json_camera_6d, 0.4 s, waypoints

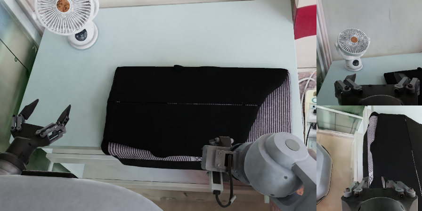R 106 118 832, -27 8 96, 7 -99 10, 31. L -253 -4 861, 31 -71 63, 94 15 -29, 90. Camera 891, -18 -47 -86
{"right": {"position": [0.106, 0.118, 0.832], "rotation": [-0.961, -0.089, -0.260, 0.065, -0.993, 0.098], "gripper": 0.031}, "left": {"position": [-0.253, -0.004, 0.861], "rotation": [-0.112, -0.687, -0.718, 0.944, 0.151, -0.292], "gripper": 0.090}}

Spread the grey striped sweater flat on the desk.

{"right": {"position": [0.095, 0.125, 0.878], "rotation": [-0.961, -0.089, -0.261, 0.064, -0.993, 0.100], "gripper": 0.030}, "left": {"position": [-0.254, -0.004, 0.861], "rotation": [-0.112, -0.687, -0.718, 0.944, 0.151, -0.292], "gripper": 0.090}}
